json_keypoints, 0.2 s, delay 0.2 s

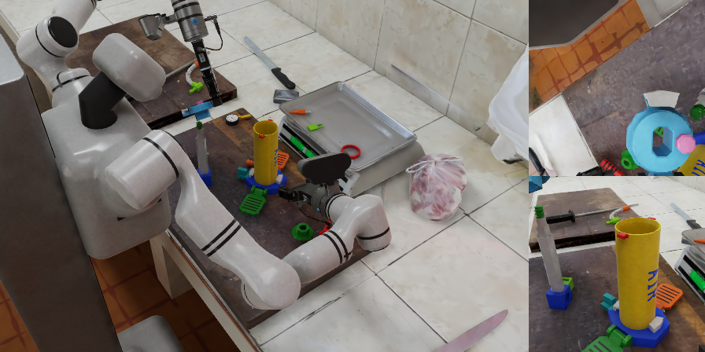R 344 -155 159, 19 85 -50, 97 -22 -2, 61. L 277 58 294, -6 -61 -79, 45 69 -57, 28. Camera -221 -833 1010, 42 60 -68, 82 -58 0
{"right": {"points": [321.5, -256.4, 219.2, 304.4, -145.8, 160.0, 383.0, -163.8, 158.6]}, "left": {"points": [283.4, 131.9, 388.5, 287.4, 74.9, 280.2, 265.7, 41.6, 307.8]}}

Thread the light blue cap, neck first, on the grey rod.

{"right": {"points": [344.3, -259.4, 193.7, 342.1, -154.9, 121.9, 415.4, -190.8, 114.3]}, "left": {"points": [289.4, 123.7, 398.0, 293.3, 96.3, 279.9, 278.4, 67.3, 291.2]}}
